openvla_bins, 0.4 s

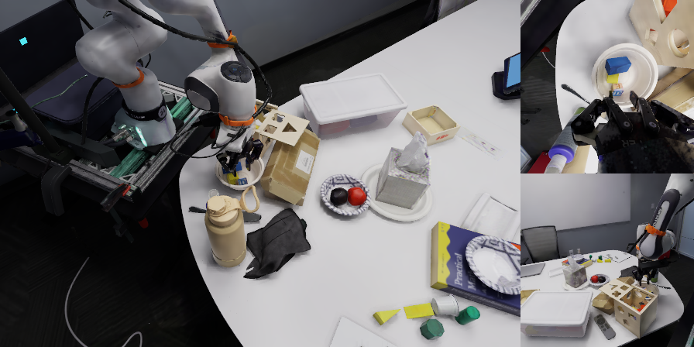R -58 -12 963, -2 62 79, 88 -36 30, 44. Camera 834, 0 -62 -79

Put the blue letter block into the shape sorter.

128 128 128 128 128 128 127
